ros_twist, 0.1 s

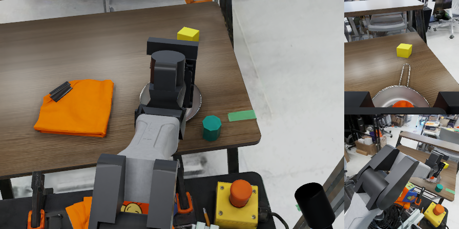R 620 -140 57, 87 -21 -44, -23 -97 0, 31. Camera 5 -72 819, 58 -6 -81, -10 -100 0

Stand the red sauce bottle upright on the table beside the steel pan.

twist: {linear: {x: -0.004, y: -0.011, z: 0.017}, angular: {x: 0.02, y: 0.11, z: 0.00}}
gripper: {position: 0.026}
